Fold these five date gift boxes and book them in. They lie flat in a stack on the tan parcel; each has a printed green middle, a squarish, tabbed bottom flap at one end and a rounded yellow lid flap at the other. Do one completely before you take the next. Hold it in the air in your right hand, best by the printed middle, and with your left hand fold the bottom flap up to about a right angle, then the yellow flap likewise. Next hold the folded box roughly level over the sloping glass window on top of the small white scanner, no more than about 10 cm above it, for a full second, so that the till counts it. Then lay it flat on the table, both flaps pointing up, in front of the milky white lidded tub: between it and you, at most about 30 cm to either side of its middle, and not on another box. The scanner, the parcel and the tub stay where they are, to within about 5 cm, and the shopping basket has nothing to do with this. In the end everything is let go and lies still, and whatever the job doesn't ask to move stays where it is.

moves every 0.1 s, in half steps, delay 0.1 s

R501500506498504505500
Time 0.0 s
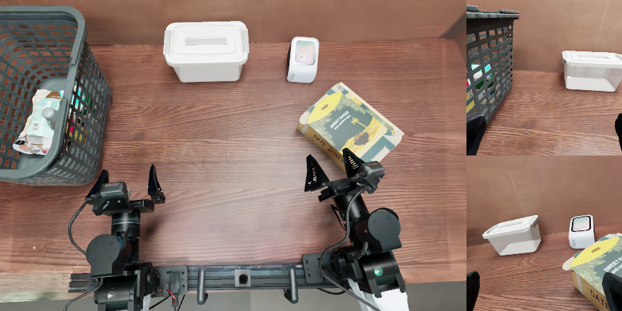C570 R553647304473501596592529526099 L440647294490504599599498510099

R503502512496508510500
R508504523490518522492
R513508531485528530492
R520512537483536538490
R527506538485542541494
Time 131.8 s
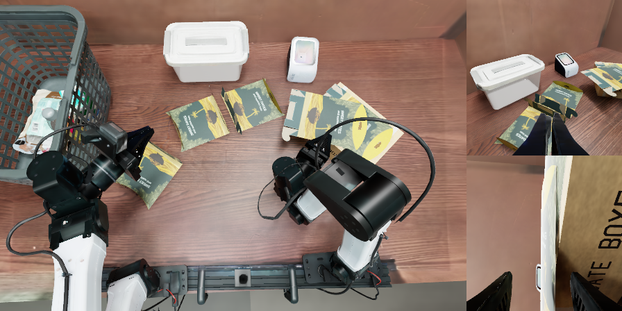C570 R563673323563507577498600492047 L455631310559514579580498440000

R496490510
R498494510
R498492510
R497494508
R496496506
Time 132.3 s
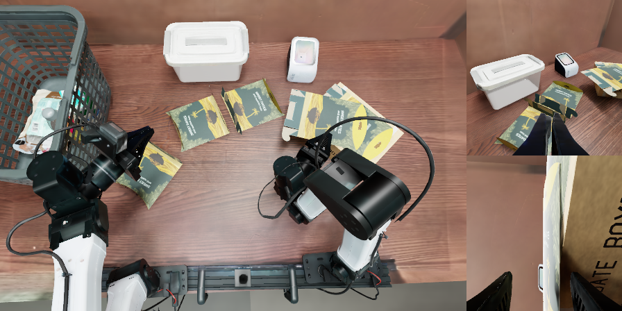C570 R563673324563506577498600494047 L455631310559514579580498440000

R497496503
R499498503
hold
hold
R500500500500500500460
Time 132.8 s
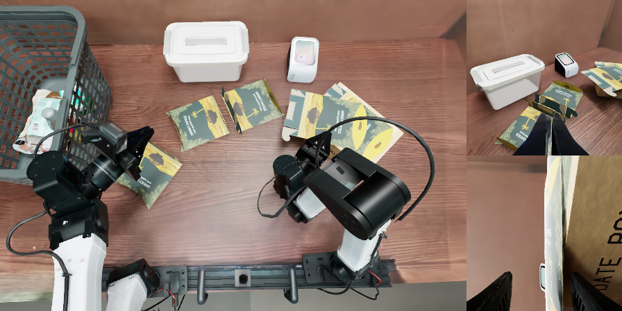C570 R563672325563506577497600494047 L455631310559514579580498440000

R500500500500500500460
R500500500500500500477
hold
hold
hold
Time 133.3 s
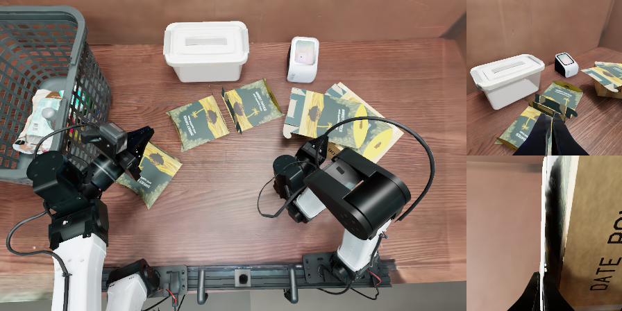C570 R563672325563506577497600494002 L455631310559514579580498440000

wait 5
R499486503500494500499
R496472506500488500499
R491452510500474500499
R488438512499462498499
R477452512496452495499
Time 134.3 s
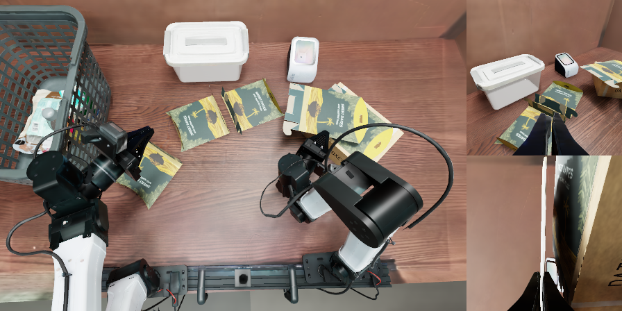C570 R562667326558506581495600496002 L455631310559514579580498440000

R462470514496446495499
R452488514495440493499
R449492513496440495499
R446492512498438494499
R444488511498438496499
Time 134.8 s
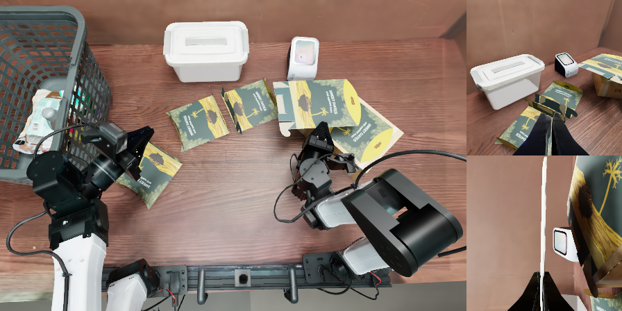C570 R558661330532506595497600495002 L455631310559514579580498440000

R440488508498436496499
R438488507501436497499
R436492503498434496499
R435494501498434496499
R434488498499432498499
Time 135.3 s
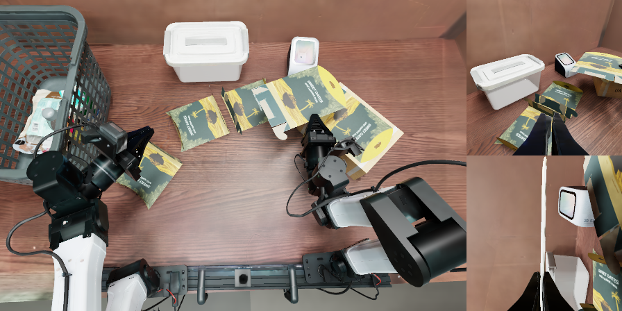C570 R551658334499505600500600495002 L455631310559514579580498440000

R432488498502432499499
R428480500503432501499
R427472503505432502499
R427472503505432502499
R430474499505434502499
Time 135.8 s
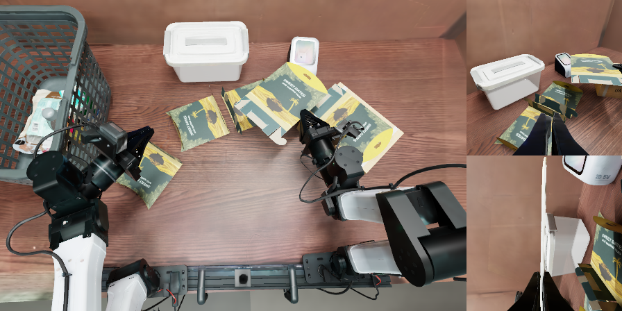C570 R543656337464506593501600494002 L455631310559514579580498440000

R431482497503434501499
R435488495500434500499
R438486496502434499499 L512506502502504499500
R439482494503434501499 L525514502502510499500
R440482491503434501499 L542528502500516496500
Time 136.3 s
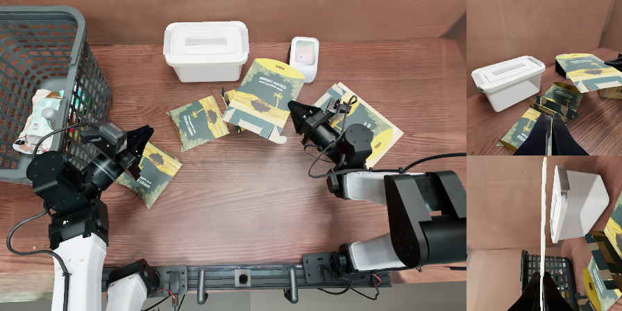C570 R532652340431504572501600496002 L456630311560513579579501439000

R443484489501436502499 L555540503499520494500
R446484490501436502499 L561542500498522490500
R450486489501438502499 L561546500497524488500
R451484488503438501499 L561546500495524489500
R456486488503440501499 L560546498493524488500
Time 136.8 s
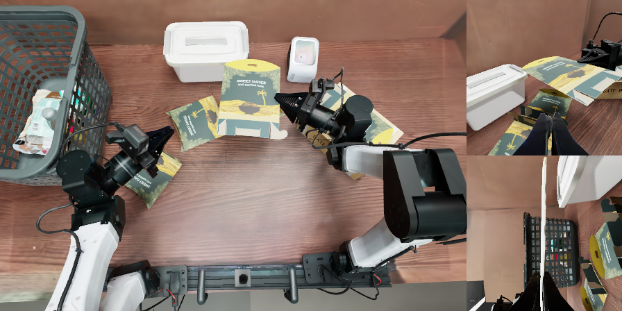C570 R523649342409503542501600497002 L468636312572506569569504428000

R468490485503454501499 L544534496492518491500
R471492484503460501499 L540530496492516492500
R474494485501464502499 L537524495495514493500
R476494489501468502499 L537528495495514493500
R478496490498472501499 L531526496493512494500
